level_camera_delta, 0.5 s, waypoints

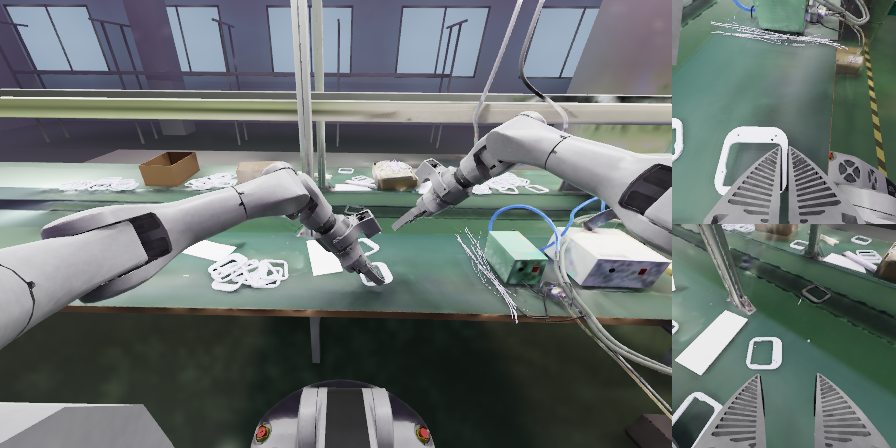R 216 420 734, -37 79 48, 79 0 62, 69. L 121 501 562, 58 80 14, 22 1 -98, 6. Base. Camera 551, 0 50 86, 100 -1 0

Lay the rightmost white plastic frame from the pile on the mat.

R500500500500500500501 L518516500500500498494 B500500500
